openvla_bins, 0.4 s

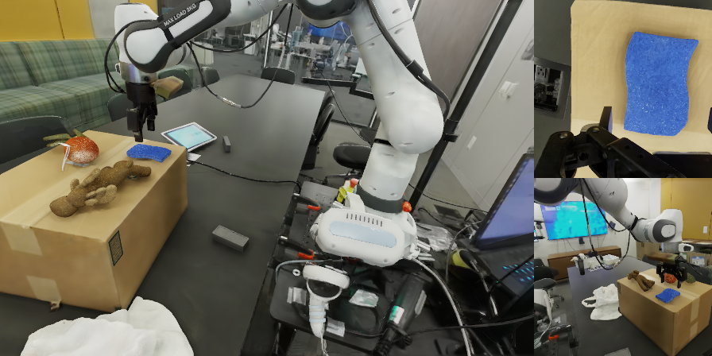R -378 -131 807, -14 84 52, -1 53 -85, 84. Camera 685, 14 -84 -52

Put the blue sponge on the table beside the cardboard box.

128 128 128 128 128 128 255
